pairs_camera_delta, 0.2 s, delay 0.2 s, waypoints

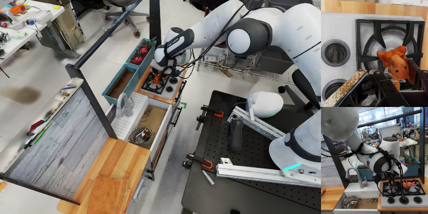R -18 -184 1134, -29 54 79, -90 -42 -5, 42. Camera 1021, 0 -56 -83

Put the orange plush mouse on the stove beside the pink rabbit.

position x=+1 y=+2 z=+1 rotation rx=-0.7 ry=+0.4 rz=-0.9 grip=+8
